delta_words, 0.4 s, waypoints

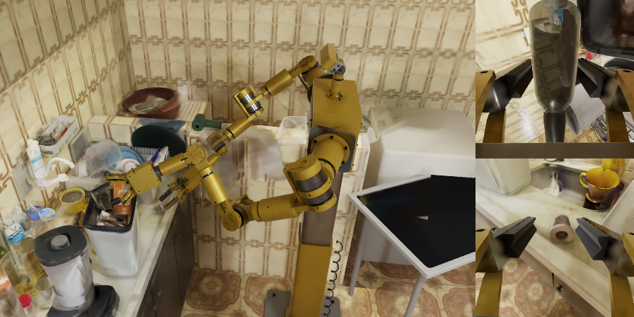R -349 1325 1561, -74 52 -42, -49 1 87, 58. L -487 974 1175, -91 38 -17, 41 89 -19, 57. Camera 1377, 0 56 83, 100 0 0

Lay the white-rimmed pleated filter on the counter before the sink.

R up 23 away 6 tipnear 1 cw 1 tipleft 1 open 1 L down 1 near 2 tipnear 15 cw 6 tipright 3 close 41
